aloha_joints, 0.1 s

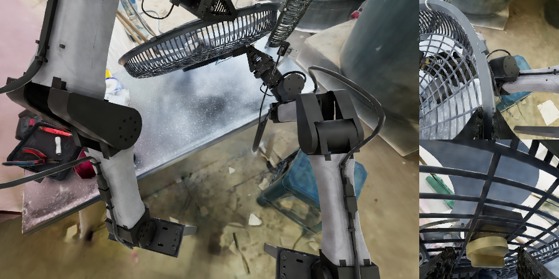R joints 14 159 100 89 -32 63, 592 12 142, 59 70 41, 73 -23 -65, 48. L joints -8 123 150 -84 41 26, 446 57 337, 32 -70 -64, -78 -57 25, 8. Camera 57 -2 557, 42 18 -89, 20 -97 -10
[-0.139, 2.151, 2.621, -1.459, 0.717, 0.454, 0.09, 0.242, 2.770, 1.740, 1.551, -0.566, 1.093, 0.51]

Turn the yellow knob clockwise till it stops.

[-0.138, 2.142, 2.595, -1.406, 0.715, 0.467, 0.00, 0.237, 2.769, 1.749, 1.525, -0.590, 1.096, 0.52]
